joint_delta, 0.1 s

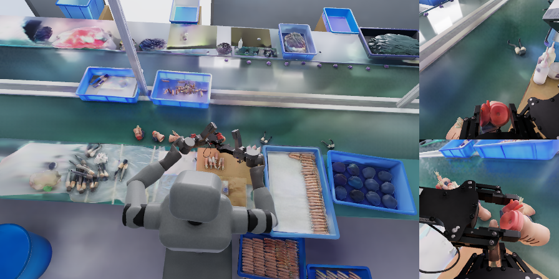R joints 12 24 -13 -90 29 41 35, 504 -86 63, 50 75 -44, 62 -66 -42, 16. L joints -40 18 54 -82 -32 32 -12, 549 -96 103, 51 -73 -46, -83 -55 -5, 46. Camera -167 -36 1328, 49 0 -87, 5 -100 2

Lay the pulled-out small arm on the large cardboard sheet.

R456500505458500497483484 L500500500500500500500455
